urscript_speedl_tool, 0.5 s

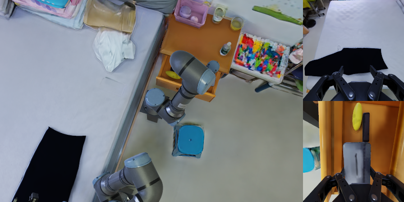R 378 1786 564, 1 100 5, 25 -5 97, 79. L -587 1302 -217, -45 88 16, 34 0 94, 88. Camera 1718, 0 98 22, 100 0 0

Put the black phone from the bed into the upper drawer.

speedl(in_tool([-0.002, -0.004, 0.148, 0.00, 0.00, 0.00]), a=5) # right
rq_move(145) # right
speedl(in_tool([0.000, 0.000, 0.000, 0.00, 0.00, 0.00]), a=5) # left
rq_move(0) # left
